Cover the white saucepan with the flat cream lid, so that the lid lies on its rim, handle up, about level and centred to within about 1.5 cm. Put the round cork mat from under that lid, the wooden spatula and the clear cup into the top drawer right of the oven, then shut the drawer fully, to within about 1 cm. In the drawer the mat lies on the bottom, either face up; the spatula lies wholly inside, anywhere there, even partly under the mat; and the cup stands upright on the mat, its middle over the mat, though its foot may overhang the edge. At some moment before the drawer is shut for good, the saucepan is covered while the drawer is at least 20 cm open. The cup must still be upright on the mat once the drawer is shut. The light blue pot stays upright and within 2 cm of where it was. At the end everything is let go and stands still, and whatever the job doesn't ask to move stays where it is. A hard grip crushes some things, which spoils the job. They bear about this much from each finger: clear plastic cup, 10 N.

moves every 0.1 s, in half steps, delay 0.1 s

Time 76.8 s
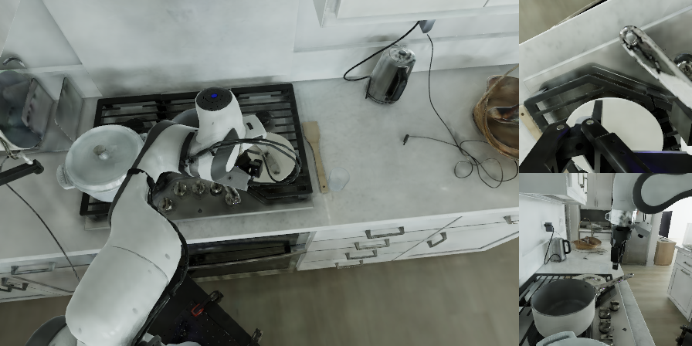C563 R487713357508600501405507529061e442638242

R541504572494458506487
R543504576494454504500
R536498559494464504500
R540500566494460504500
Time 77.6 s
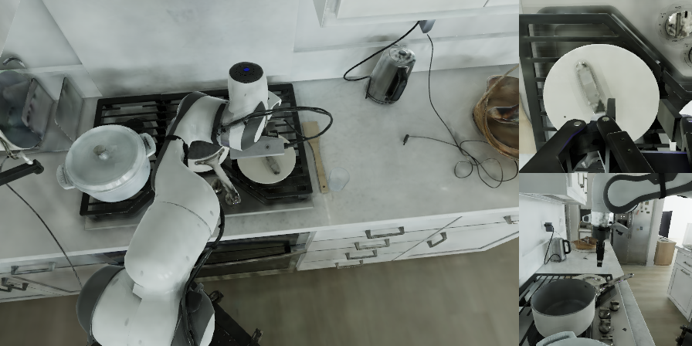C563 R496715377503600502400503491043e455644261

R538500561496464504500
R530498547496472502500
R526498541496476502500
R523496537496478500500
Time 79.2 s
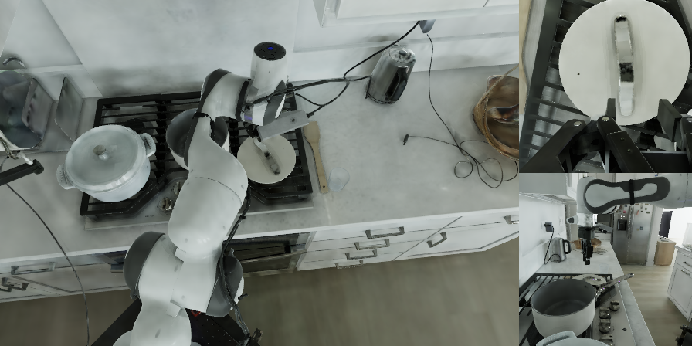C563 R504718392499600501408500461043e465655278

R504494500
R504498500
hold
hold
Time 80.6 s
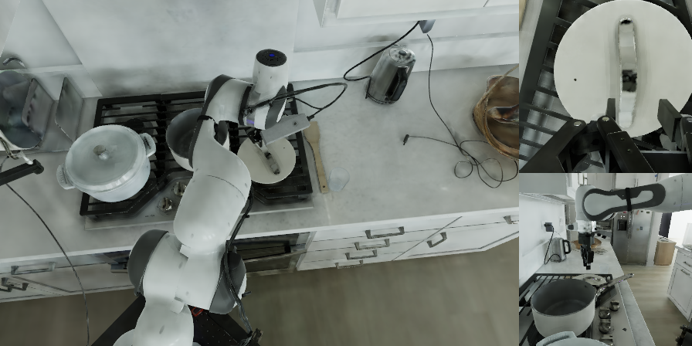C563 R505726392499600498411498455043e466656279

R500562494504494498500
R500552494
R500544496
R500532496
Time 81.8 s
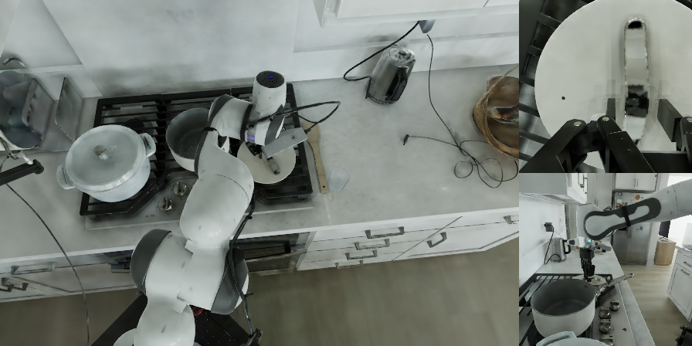C563 R505741391499600497413498452043e467657279

R502510500
R502508500504502498460
R502506496504502498460
R500502494502502498460
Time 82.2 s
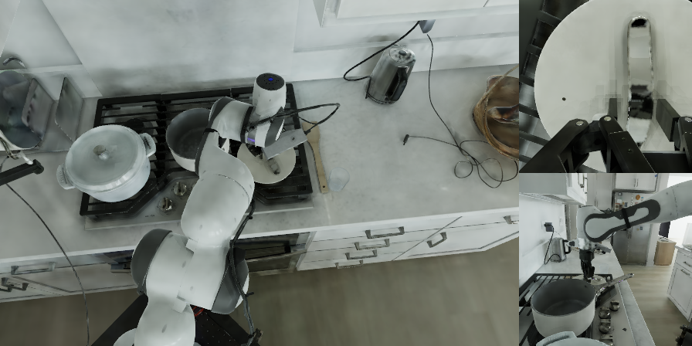C563 R505743392499600499412498452036e467657279

R500498494502502498469
R498494494500502498478
R498494494500502500479
R498494494500502500479
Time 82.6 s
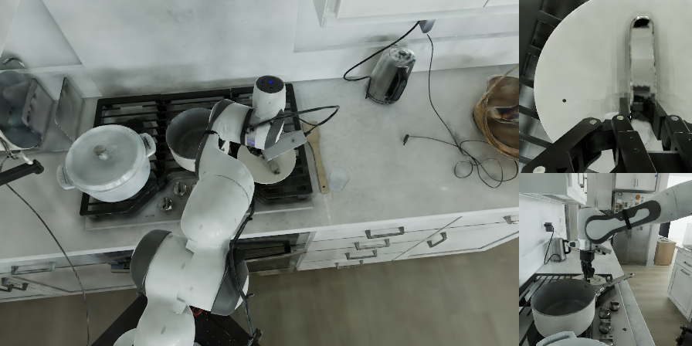C563 R505744392499600500412499452022e467657279

R500494496
R500494500
R500494502
R500494504
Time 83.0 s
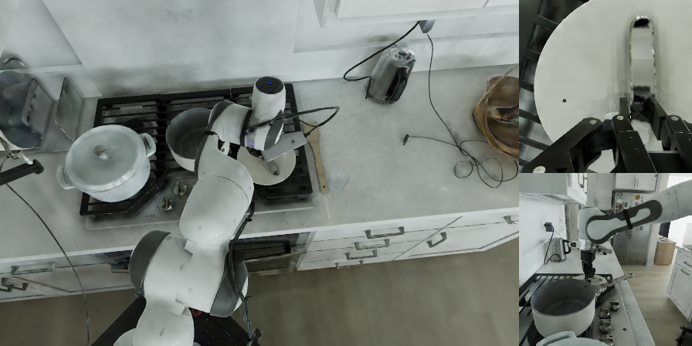C563 R505744391500600499412499452022e467656278

R500494504
R500494504
R500494504
R500496504
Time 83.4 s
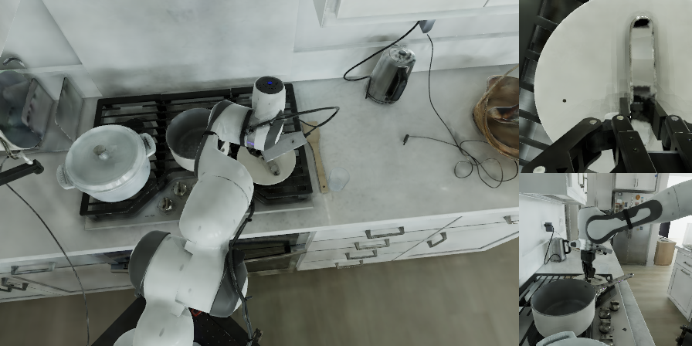C563 R505744391500600499412499452022e467656278

R500496504
hold
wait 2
R500454502
R498410502
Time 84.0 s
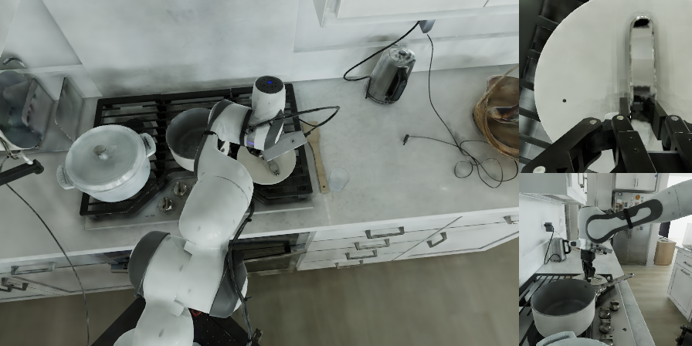C563 R505743391500600500412500452022e467656278

R498368500
R496346498
R482344499
R470354503
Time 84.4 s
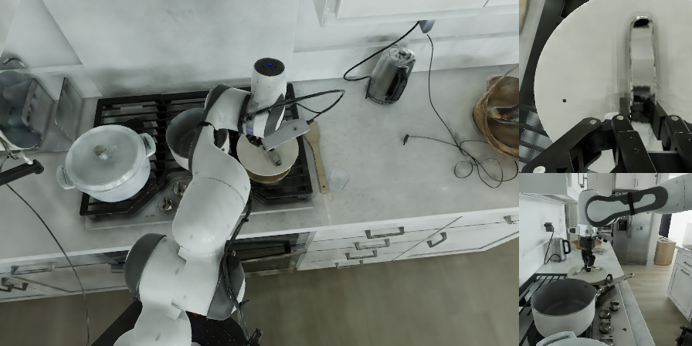C563 R506725391501600501412501453022e465654277

R442400510498512504490
R419442517498526504490
R419478517496528504490
R411502517496530504490
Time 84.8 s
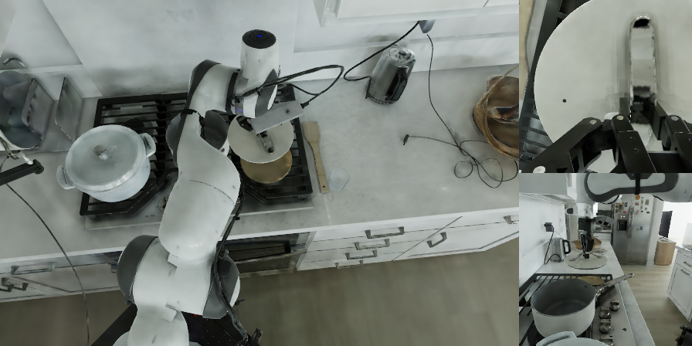C563 R498708392501600502409501459022e463653276

R411510515496532504490
R407514512496534502490
R432514505496524502490
R430516503496524502490
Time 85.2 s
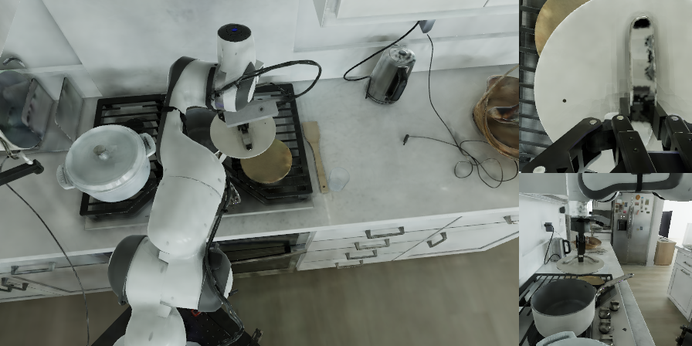C563 R485708396500600501404500473022e459653278

R428516503498526502490
R418516505498532500490
R434512501498524500490
R428512505500524500490
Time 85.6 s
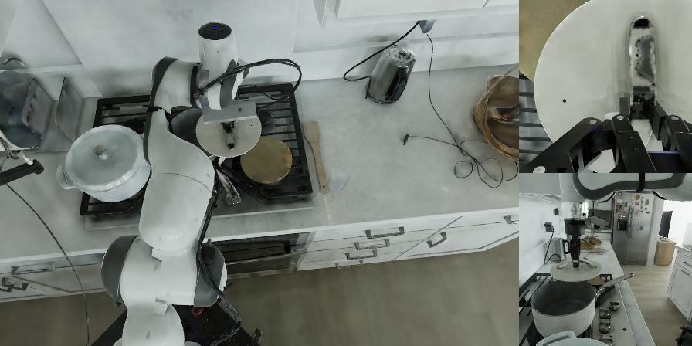C563 R474709397499600500401499486022e456653279

R428512505500526500490
R424514507500528500490
R436514506500522498490
R442514506500520498490
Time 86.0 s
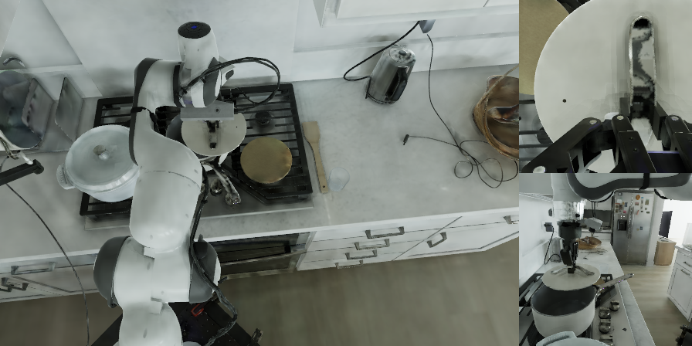C563 R463710398499600499400499499022e453653279

R454514506500518498490
R462512507500518498490
R468512507500516498490
R472512507502512498490
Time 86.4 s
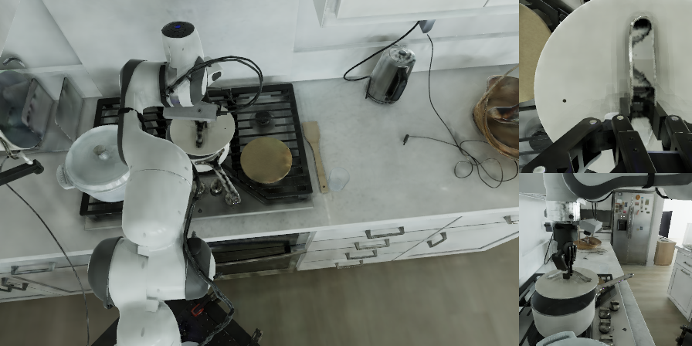C563 R455710399499600499400499508022e451653280

R478514507502510498490
R480514507500508498490
R482514505500508498490
R482514505500506498490
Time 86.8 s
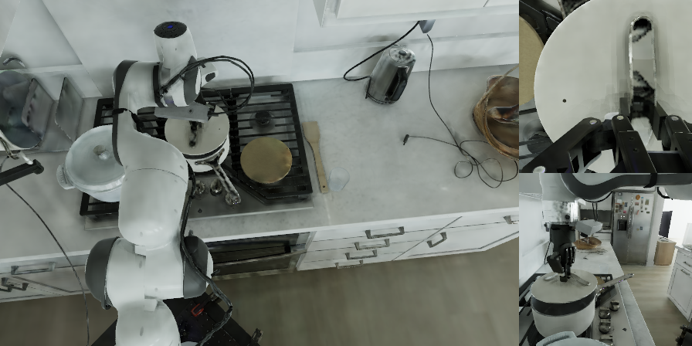C563 R451711400498600500401499514022e450653280

R482514505500506498490
R488514506
R494514506
R500514506
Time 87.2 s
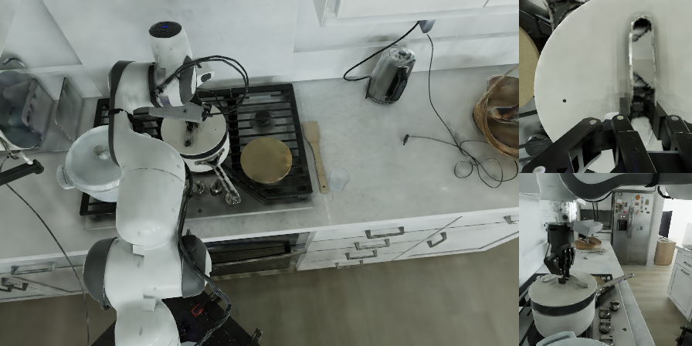C563 R448711400498600500401498517022e449653280

R502514506
R502514506
R502512506
R504510504
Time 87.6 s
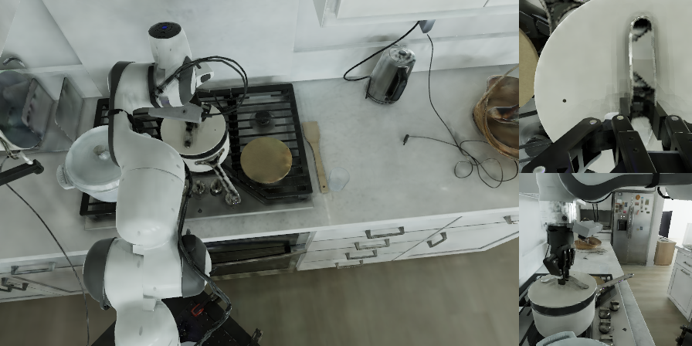C563 R448711400498600500401499517022e449653280

R502506504
hold
hold
hold
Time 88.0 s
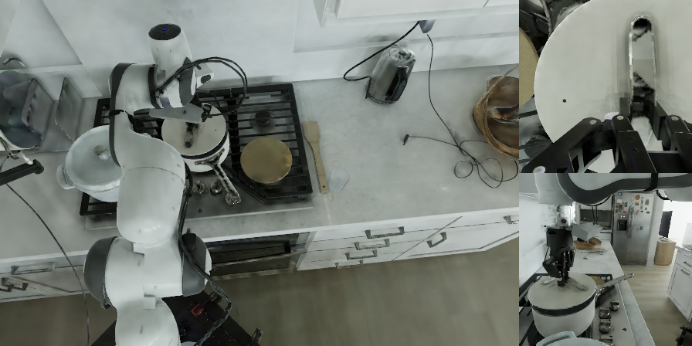C563 R448713401499600500401499517022e449653281

hold
R502496500
R502496500
R502496500
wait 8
R502510498
R504518498
R504520498
R504526498
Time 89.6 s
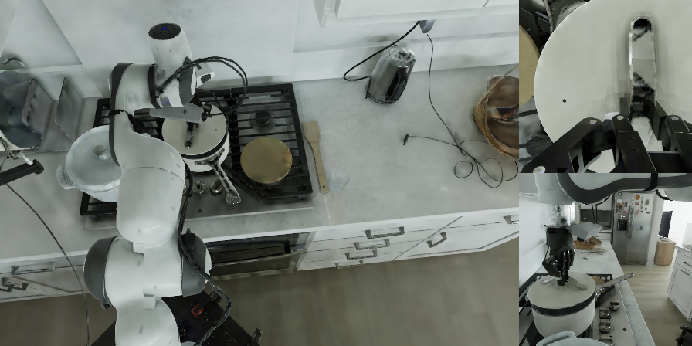C563 R448712401500600500401500517022e449653281

R504528500
R504530502
R502526502
R502526502
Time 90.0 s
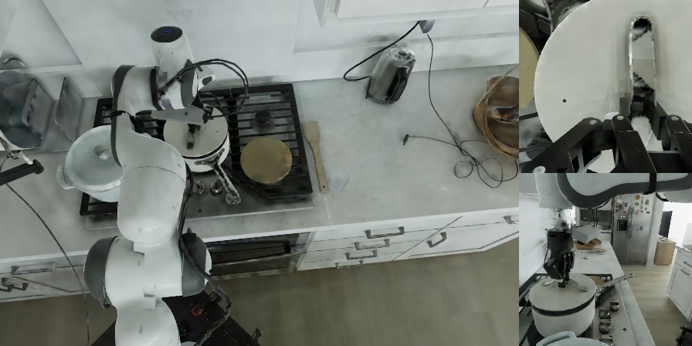C563 R449715401500600499402500517022e449653281

R502528502
R502524500
R500520500
R500514500
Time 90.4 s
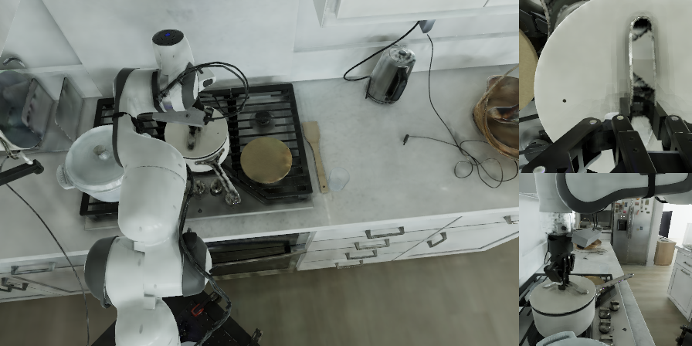C563 R449717401500600499402500517022e449653281

R500512500
R500510500
R500510500
R500510498
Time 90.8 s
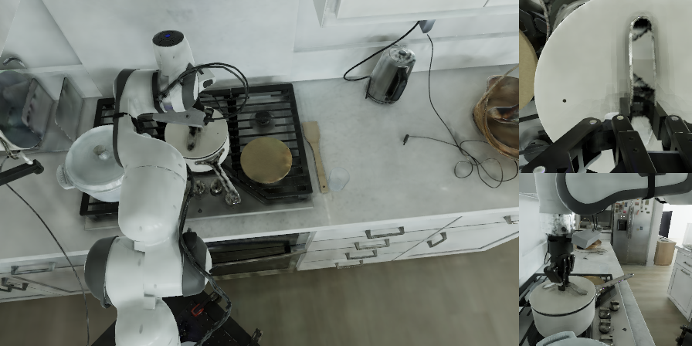C563 R449717401500600500402500517022e449653281

R500510498
R500510498
R500508496
R498508496
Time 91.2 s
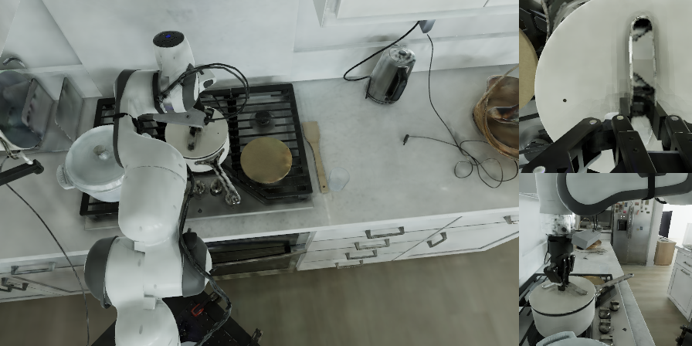C563 R449718401500600500402500517022e449653280

R498508496
R498508496
R498508496
R498508496
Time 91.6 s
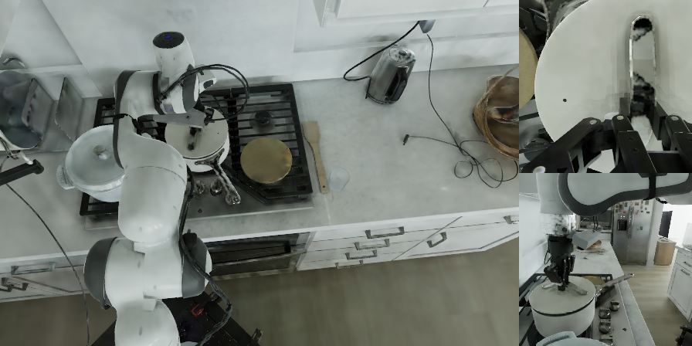C563 R449718401500600501402500517022e450653280

R498508496
R498508496498500500522
R498508496498500500522
R498508496498500500522
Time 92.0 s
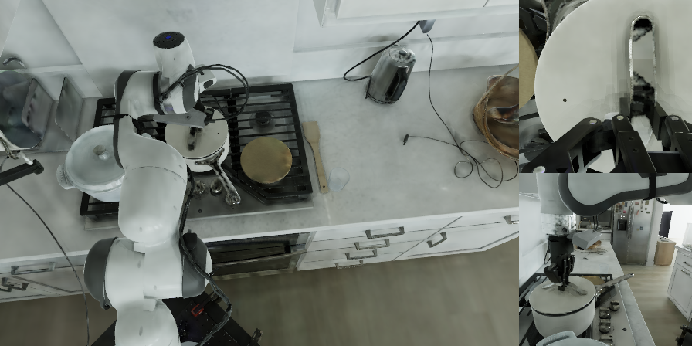C563 R449718401500600501402500517025e450653280

R500502498498500500514
R500496502500500500505
R498494502
R500494502
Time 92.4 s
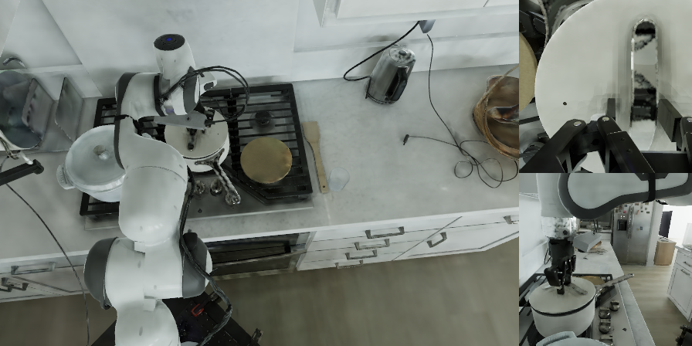C563 R449719401500600500402500517043e450653280

R500494502
R500494502
R500494502
R500494502
R500494502
R500450502
R502408502
R518398509500510502500
R533410519502520504500
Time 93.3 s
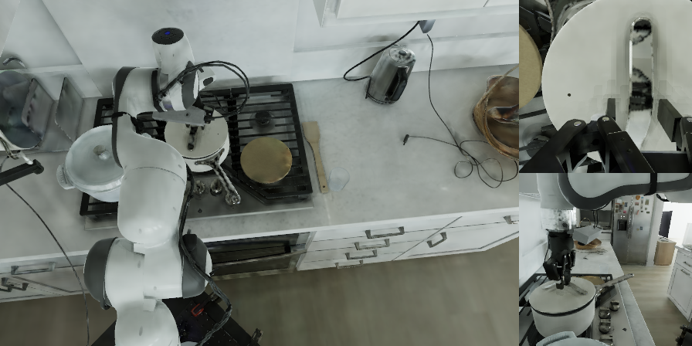C563 R450715401500600501402500517043e450653280

R555454532502534506500
R568496543504546510500
R578526551504552512500
R580538553503556514500
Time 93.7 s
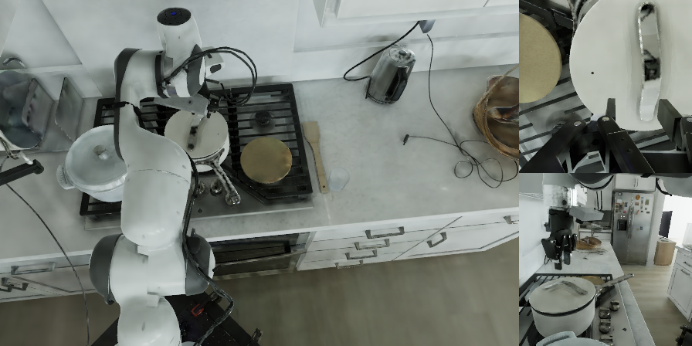C563 R457702403499600504405498530043e451655282

R580540559507556514500
R576538561509556514500
R572540559510556512500
R570542557510558512500
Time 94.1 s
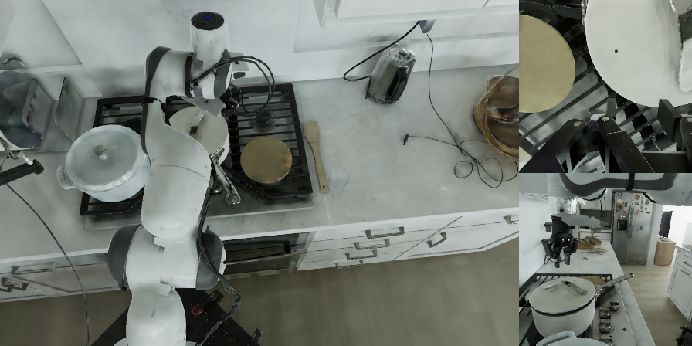C563 R470707409495600508416491553043e456659287

R568548555510558512500
R566554553510558512500
R564562551510558512500
R562566548510558512500
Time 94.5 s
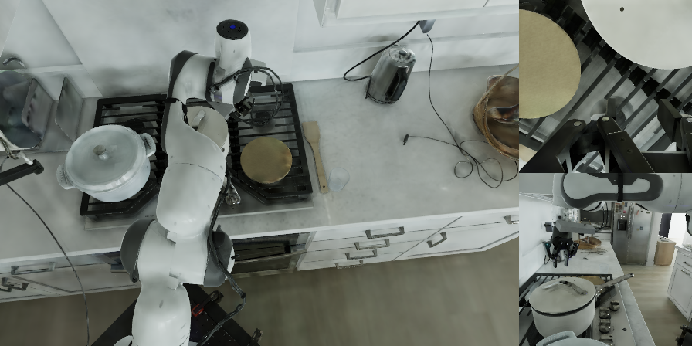C563 R479713415493599513430486570043e459663289

R554568542510554510500
R547566536508548510500
R537560527506542508500
R521542517504532508500
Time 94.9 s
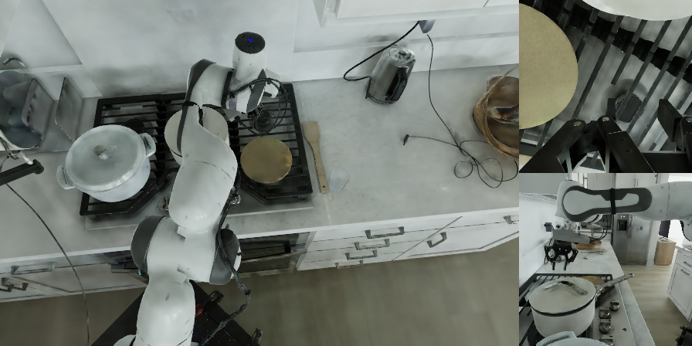C563 R489722421492598520452479585043e463666292

R518536513502526506500
R514532511502524506500
R516532511502524506500
R514532511502522504500
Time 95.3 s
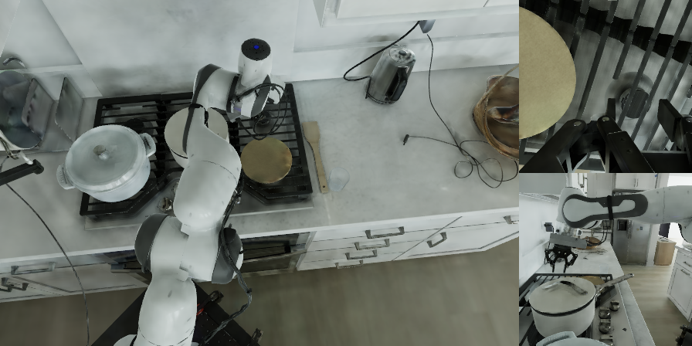C563 R492726423493597522462477590043e464668293

R514532511502520504500
R512530508502518504500
R512530508502518504500
R512530508502518504500
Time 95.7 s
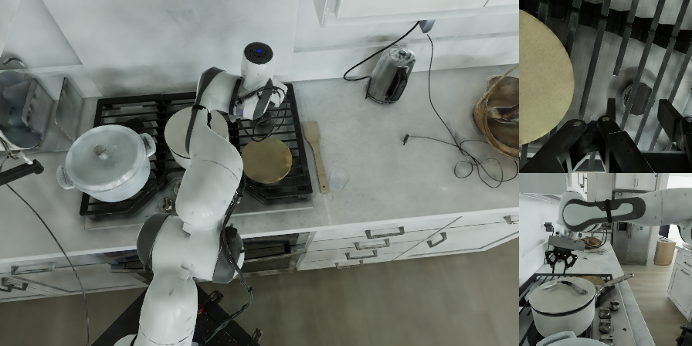C563 R494729424493597524468475592043e464669293

R508524506502514504500
R504520504502512504500
R502516502502508504500
R500514500500508504500
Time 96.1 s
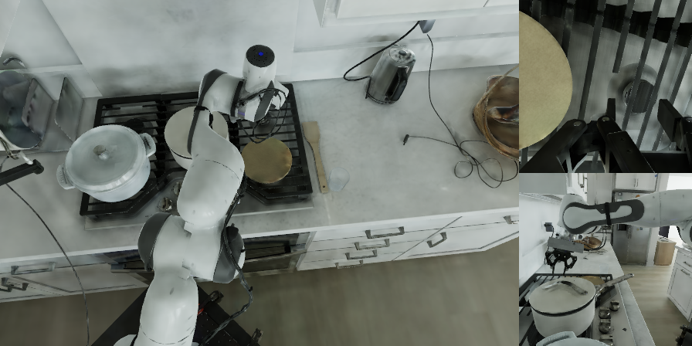C563 R495730425493597525472474592043e464669293

R500514500500508502500
R500514500500508502500
R500512500
R500508500
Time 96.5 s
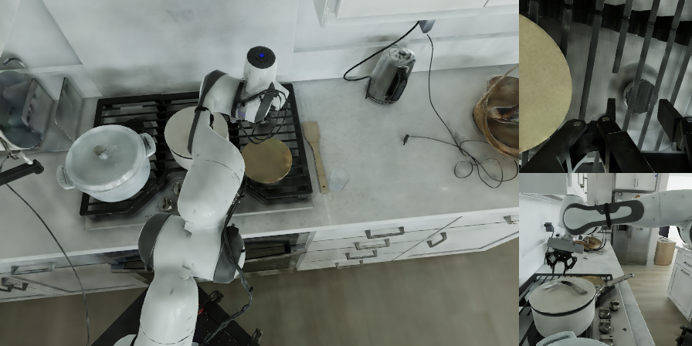C563 R496731425493597525474474593043e465669293

hold
hold
hold
hold
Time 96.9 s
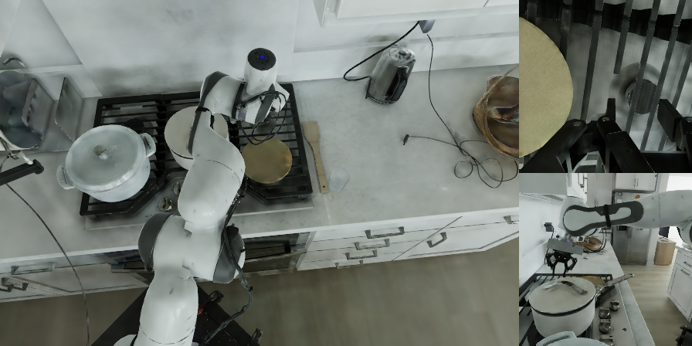C563 R496732425493596525476474593043e465669293

hold
hold
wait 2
R498528498
R496558496500496500500
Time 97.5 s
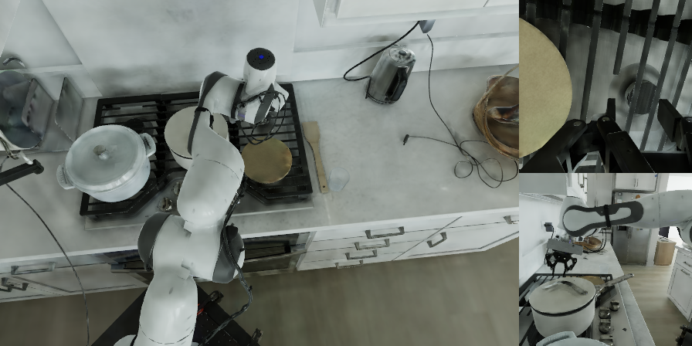C563 R496732425493597525476474593043e464669294

R496568494
R496568494
R498558494
R500548492
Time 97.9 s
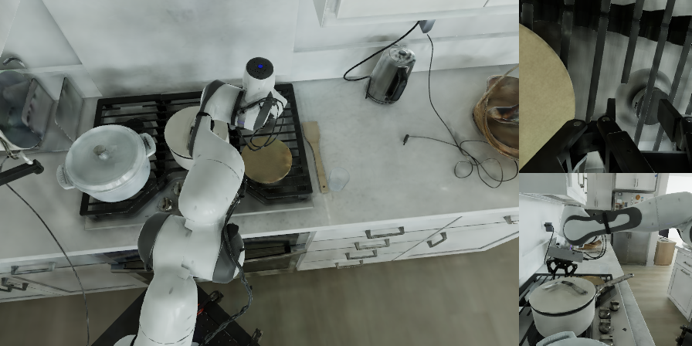C563 R495741425493597525476474594043e464669294

R502542490
R509530470
R514516452
R519506427
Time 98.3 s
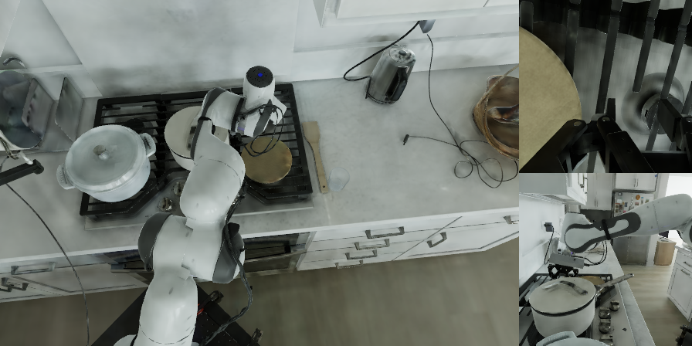C563 R496747424494597525477474594043e465668293

R522496405
R518492397500494500500
R512492400500494500500
R505496410500494500500
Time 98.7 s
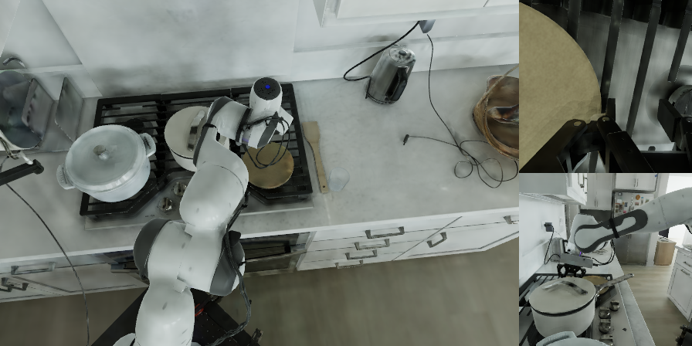C563 R500748416494596526477474594043e465663288

R497498434500492500500
R494500446500492500500
R496500456500492500500
R497502462500492500500
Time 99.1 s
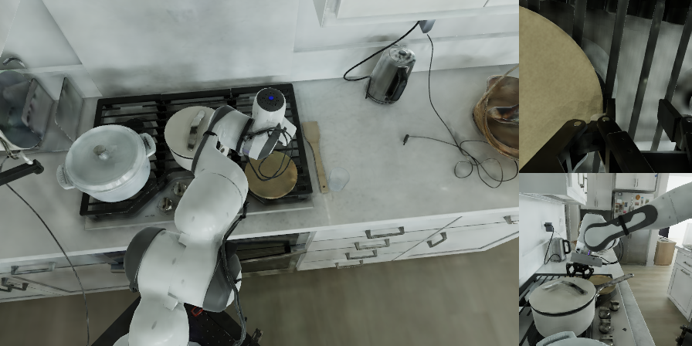C563 R502747405494597525478474594043e464656280

R499500466500492500500
R499500468500492500500
R499500470500492500500
R497500472500492500500
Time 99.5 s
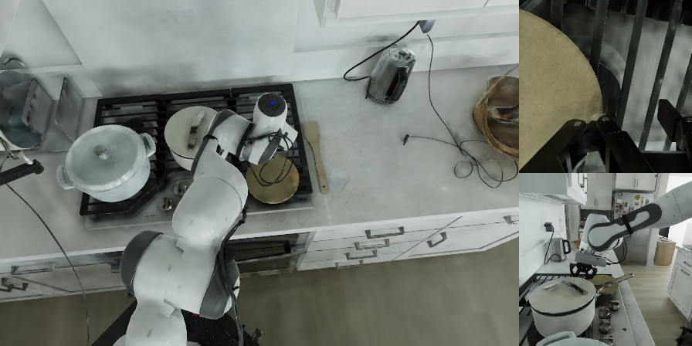C563 R503747401494597525477474594043e463654277

R497498474500492500500
R497498480502492500500
R497498486502492500500
R494498492502492500500
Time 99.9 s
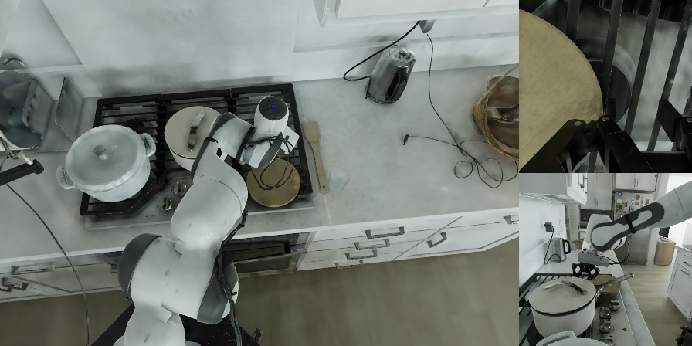C563 R503747398493597525477474594043e463653276

R494500494500494500500
R494500496500494500500
R494498496500494500500
R494498498500494500500
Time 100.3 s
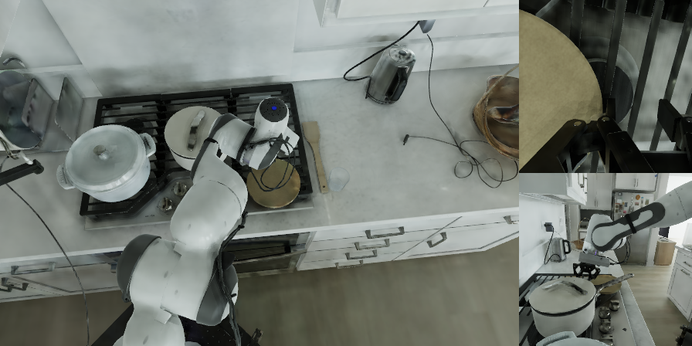C563 R503747398493597525477474594043e463652275

R494498498
R496498500
hold
hold
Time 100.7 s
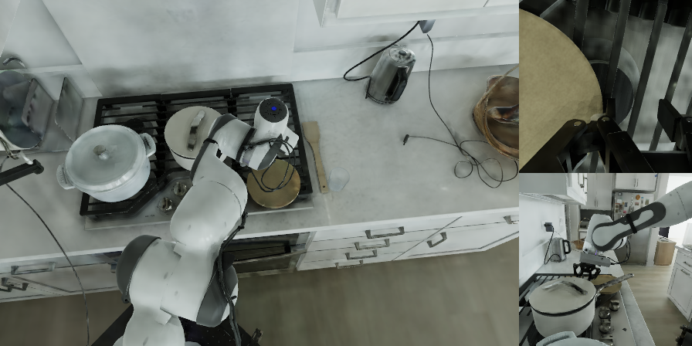C563 R503747397493597525475474593043e463652275

hold
hold
R510456490508502500500
R519412483514506499500
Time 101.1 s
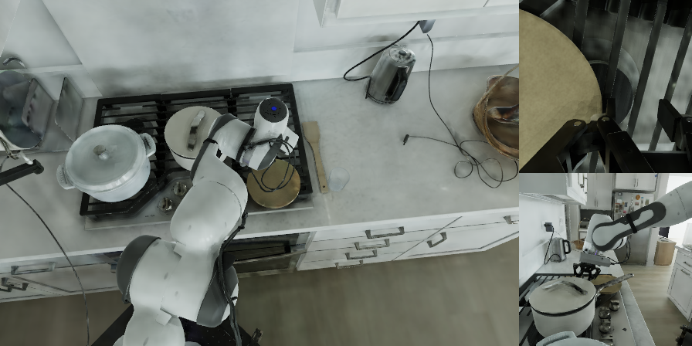C563 R503747398493597525475474593043e463652274

R539408463518506499500
R552424444518506497500
R561452430516506499500
R546480444510504498500
